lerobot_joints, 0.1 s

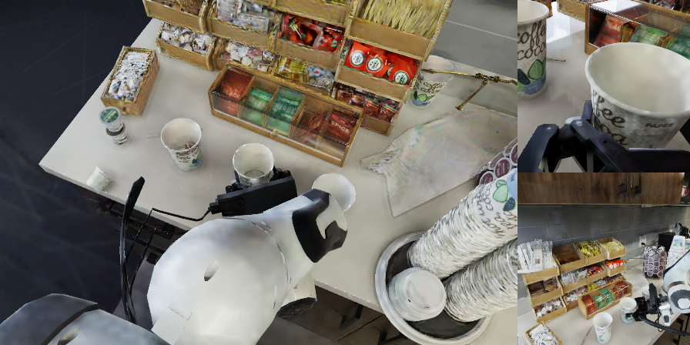R joints -22 10 22 -145 130 130 13, 564 126 64, 71 62 -34, 67 -74 7, 77. Camera 196 -82 848, 41 22 -88, 46 -89 0
{"j1.pos": -22.2, "j2.pos": 9.5, "j3.pos": 22.5, "j4.pos": -144.6, "j5.pos": 129.6, "j6.pos": 130.5, "j7.pos": 12.9, "grip.pos": 88}

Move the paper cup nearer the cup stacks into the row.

{"j1.pos": -21.9, "j2.pos": 9.2, "j3.pos": 22.3, "j4.pos": -144.8, "j5.pos": 129.7, "j6.pos": 130.8, "j7.pos": 12.9, "grip.pos": 88}
